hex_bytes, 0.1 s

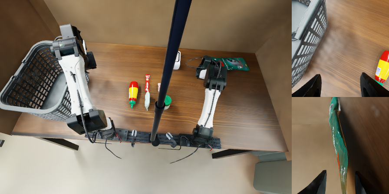R 572 845 724, 88 21 42, -20 98 -5, 36. L -271 554 455, -15 89 44, 94 0 33, 46. Camera 881, 2 88 47, 100 -2 0

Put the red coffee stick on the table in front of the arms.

7E38307B877A8087CAA5A8008008008008008008CB
